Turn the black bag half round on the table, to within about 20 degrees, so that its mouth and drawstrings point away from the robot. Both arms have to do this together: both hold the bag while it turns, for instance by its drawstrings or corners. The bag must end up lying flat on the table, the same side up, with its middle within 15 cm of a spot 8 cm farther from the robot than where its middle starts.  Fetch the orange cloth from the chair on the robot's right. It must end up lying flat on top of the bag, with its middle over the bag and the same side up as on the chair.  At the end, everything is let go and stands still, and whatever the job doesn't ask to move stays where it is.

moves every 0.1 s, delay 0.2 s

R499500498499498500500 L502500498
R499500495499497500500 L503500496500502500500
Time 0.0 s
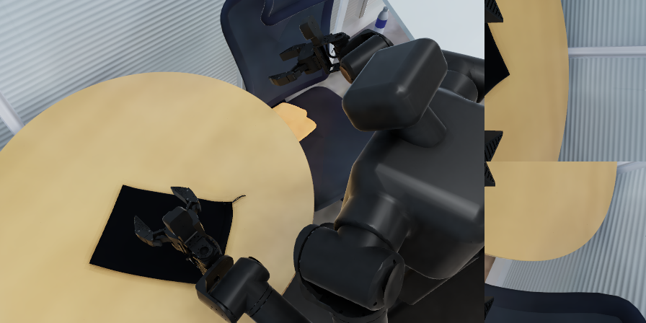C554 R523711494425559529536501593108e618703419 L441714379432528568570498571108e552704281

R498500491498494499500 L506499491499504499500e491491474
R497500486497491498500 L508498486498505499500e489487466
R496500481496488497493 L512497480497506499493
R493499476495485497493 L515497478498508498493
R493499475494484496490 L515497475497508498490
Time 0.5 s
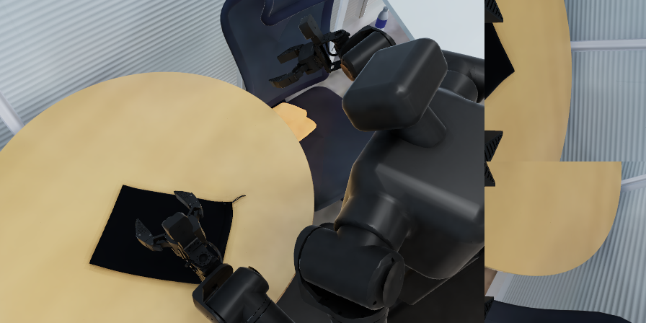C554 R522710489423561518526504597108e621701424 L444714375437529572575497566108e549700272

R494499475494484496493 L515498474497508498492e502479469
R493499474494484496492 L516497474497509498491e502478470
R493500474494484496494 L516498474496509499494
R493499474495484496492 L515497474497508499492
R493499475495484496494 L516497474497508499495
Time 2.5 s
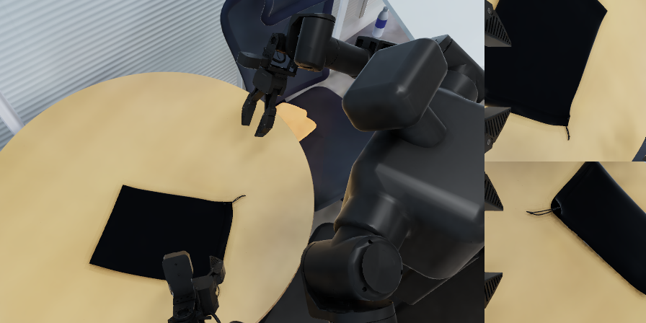C554 R507715432469582452449528581067e600677460 L474715336490574566598494521067e541665237

R492504477512498495494e464452522 L505507493486503498495
R491505468514496494495e453456513 L506506493483505499500
R490506466515495494493e446462504 L506507493483505500493
R489507465515494494495e443469495 L507507494483505500495
R489508466514493495493e445477487 L508508494483505499493
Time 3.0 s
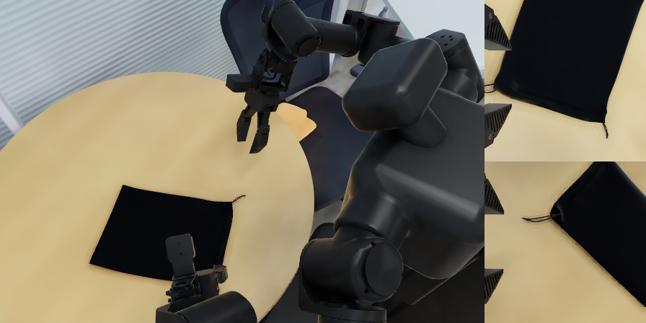C554 R504719421477590462447521582060e589664467 L478719332496589546598495517059e523660237

R490508471512494497495 L505506495484505500495e446481519
R494505484507496498500 L501503497491503501500e465480512
R496505485505497498495e479484493 L498503495491502501495
R495505486506497499495e478478493 L503505495490502500495
R496505486507496498500 L499504495490503501500
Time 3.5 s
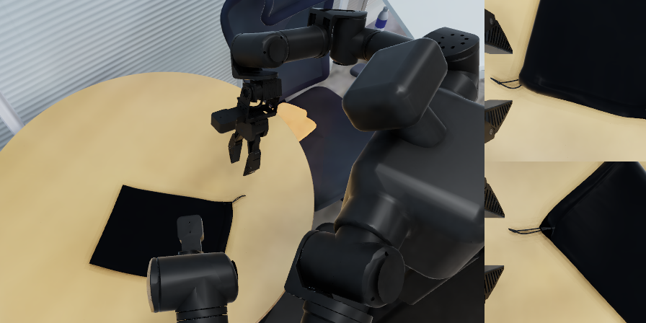C554 R500722407485596478441509580053e567655461 L482723329500597522599498511052e501653244

R496503492505498499500 L499503497494502500500e479464510
R496502492504498499500 L499503496495501500500
R498503493503498499500e488480496 L502503496495501500500
R498502492503498500500e489477497 L501503497495501500500
R498501498504498500500 L502504497495501500500
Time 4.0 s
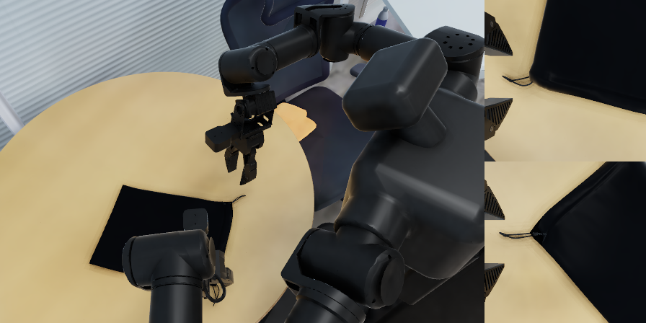C554 R498724401488598485438504578049e559649457 L482724328500600510600499507048e489638250

R498502496503499500500 L501503497496501500500
R498502495503499500500e491484495 L501503497496501500500
R498502494503499499500e490480494 L501503497496501500500
L501502497
Le498492503
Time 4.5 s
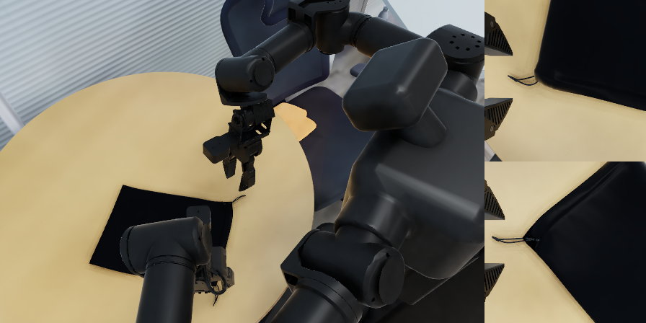C554 R498725397488599489436501577049e555642456 L483725327500600503600500505048e484629255

Le499493502
hold
hold
hold
hold
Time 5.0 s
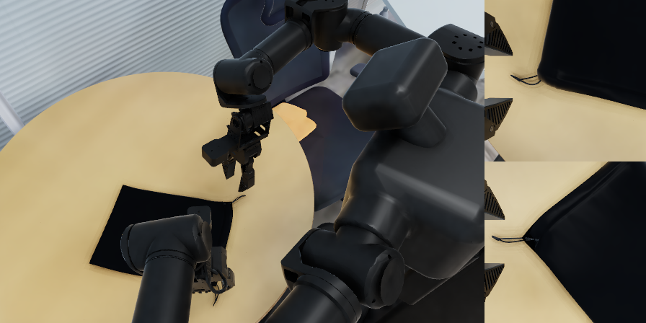C554 R497725397489599491436500577049e553639454 L483726326500600501600500505048e483625257

R501504500500500500495 L500504500
R501507500500500500495 L500507500
R501516500500500500493 L501515499500500500492
R502522499500500500495e501504500 L501522499500500500492
R504527499499500499493e501506500 L503526498499500499490e493497510
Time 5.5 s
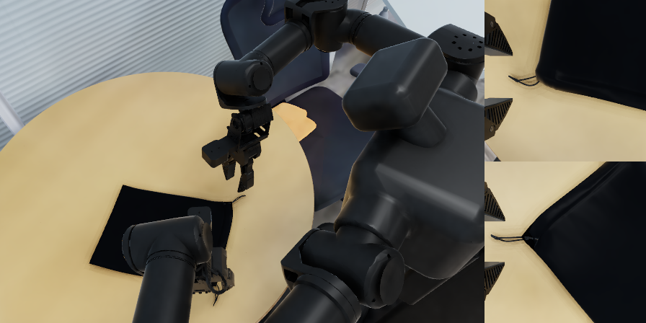C554 R497727397488599491436499577045e553640454 L483728327499600502600500505047e483626258

R503526501500499500495 L503526497499500499494e492496511
R503516500 L502516496
R504514499500500499495 L503514496499500499495
R501515499500500500495 L500515500
R502516499 L501516498
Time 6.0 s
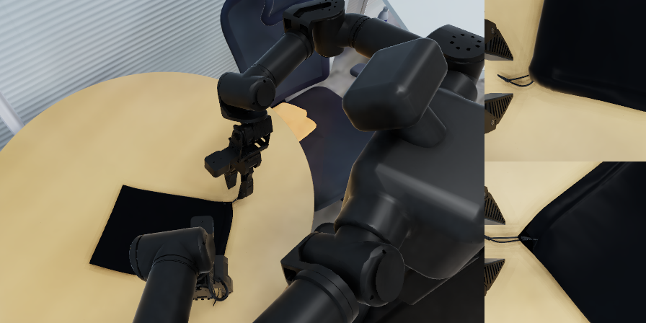C554 R497737397488599491436500577038e554644454 L483738326499600502600500504037e480625261

R503510499 L500509498
R502507499 L500507498
R501508500 L499508499
R501507500 L499506499
R501506500 L499505499
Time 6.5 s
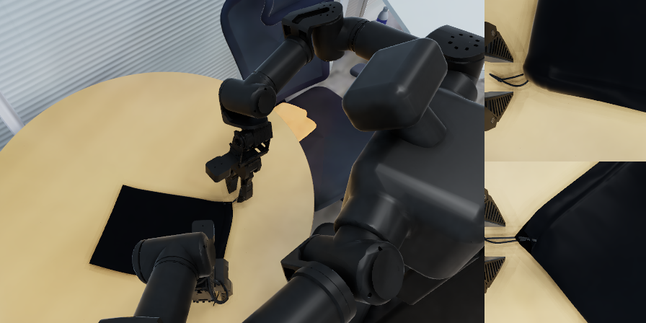C554 R498742397488599491436499577034e554646454 L483743326500600502600500504033e478626263

R501506499 L499506500
R501506499500500500492 L499505499500500500491
R501505499500500500492 L499504499500500500491
R500504500500500500482 L499504500500499500482
R501504500500500499486 L500504500500499500486
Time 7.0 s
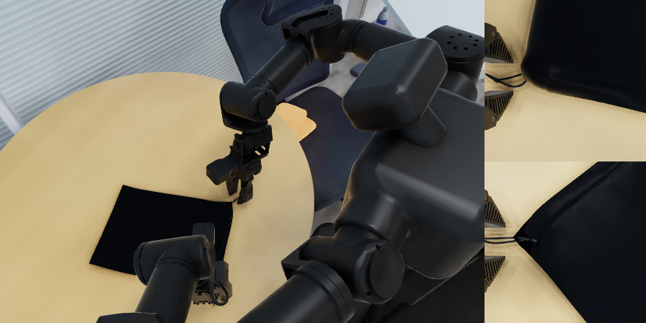C554 R498745397488599491436500577032e554648453 L483746326500600501600500504032e477626265

R501504500500500499476 L499502500500500500477
R501503500500500500482 L498502500500500501482
R501502500500500500490 L497502499499500501490
L498502498499500501492
L497502498500500501493
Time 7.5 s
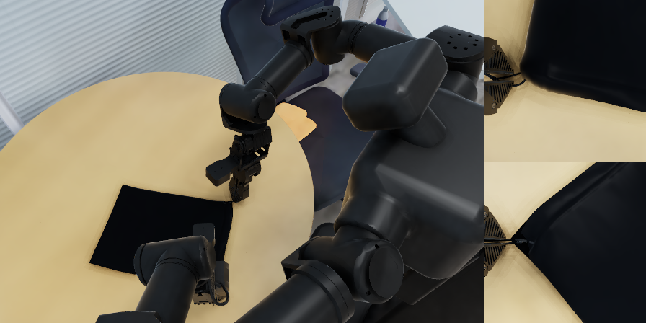C554 R498746397489599490436500577003e554648453 L484747326501600502600499504008e477626265

L497502498500500501493
L497502498
L497502498
L497502498
L497502498
L497502498
L497502498
L497502498
L497502498
L497502498
L497502498
L497502498
R500498502 L498498499
R499495503500499500499 L499495500500498501493
R495491511500495500499 L505492507500494501493
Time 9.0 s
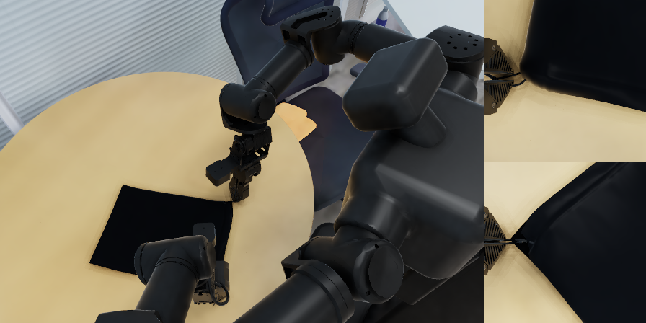C554 R498746397489599490436500577002e554648453 L484747326501600501600499504008e477626266

R492489519500491500499 L511491513500492500493
R488492526501488500499 L516495520500489501493
R487496529501486500499 L521498524499487501494
R492498521501490500499 L516500517499491500494
R492498521501490500499 L515501518500491500494
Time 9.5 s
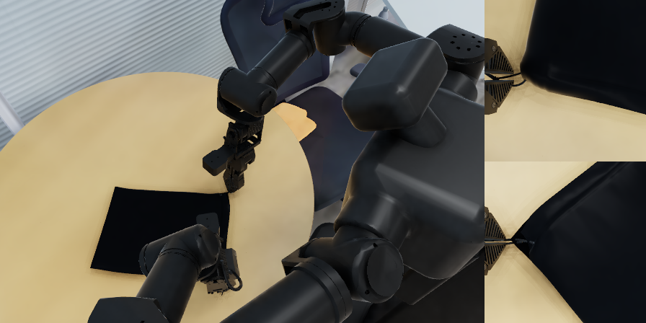C554 R494743404490599488426501567002e554642455 L490743333500600501598500520007e475625270

R489499523501487500499 L521501522500488500494
R491499522501490500499 L518501520500490500494
R492500520501490500499 L518501521500491500494
R490500522500487500499 L521500525500488500494
R491500521500489500499e504496504 L520500523500490500494
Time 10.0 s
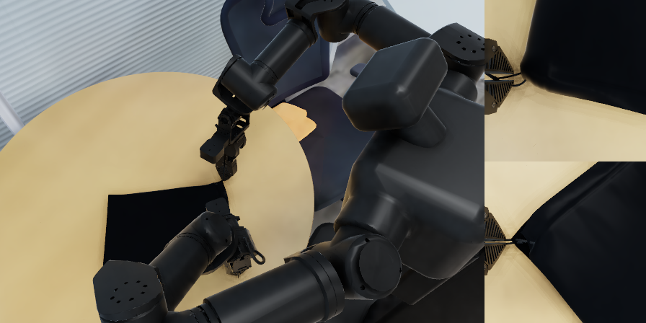C554 R489743414492599487414500551002e555635457 L498743343500600501592500538007e470626281

R492500519501490500499e503499503 L520500523500490500494
R491500519501488500499 L522501525500489500494
R493501518501489499499 L521501524500490500494
R493500517501489500499 L520500525500490500494
R492500517500488500499 L522500527500489500494
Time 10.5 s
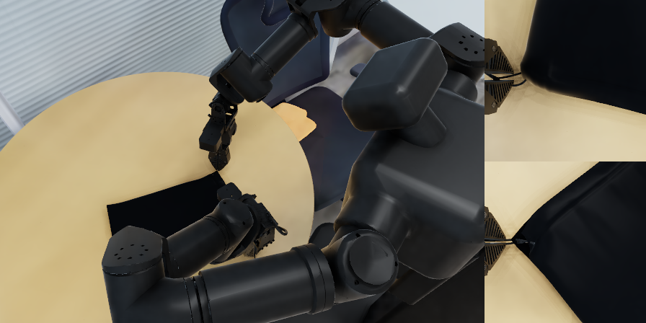C554 R484743423495599485405500531002e556633458 L508743356499600501582500557007e466631294

R493500516500489500499 L521500526500489499494
R494500515501490500498 L521500526500489499494
R493500515501489500498 L521501528500489500494
R493500515501489500498 L521501528500489500494
R495501513500489500499 L521500528500489499494
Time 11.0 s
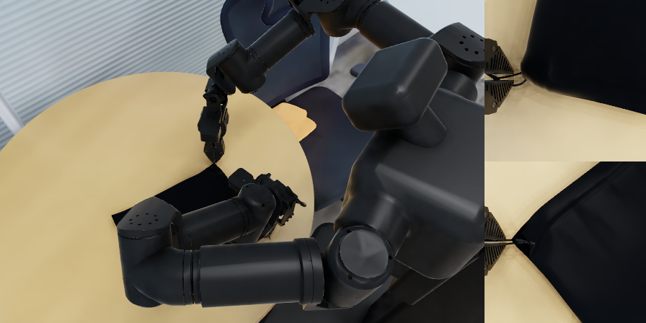C554 R480743430498599485401500510003e556633458 L518743370499600501568500573007e465639310

R495501513500489500498e498511497 L521500529499489499494
R495501513501489500499 L521501530500489500494
R495501511500489500499 L520502529500489500494
R495501510500489500499 L520502530499489499494
R496501508500492500499 L515502522499492499494
